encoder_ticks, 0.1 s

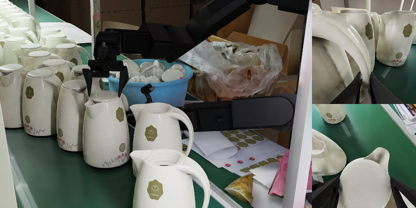R joints -51 21 28 -58 -47 49 64, 598 -140 221, 33 57 -76, 87 -49 1, 84. L joints 32 6 -54 53 23 -3 7, 517 -190 118, 65 -75 -8, -76 -65 0, 14. Camera 1036 1059 664, -42 -83 -35, -89 45 0
1466,2288,2367,1392,1517,2607,2782,84,2416,2111,1430,2655,2305,2014,2123,14

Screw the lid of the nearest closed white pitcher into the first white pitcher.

1397,2286,2407,1522,1514,2753,2744,44,2415,2110,1426,2653,2304,2016,2127,6
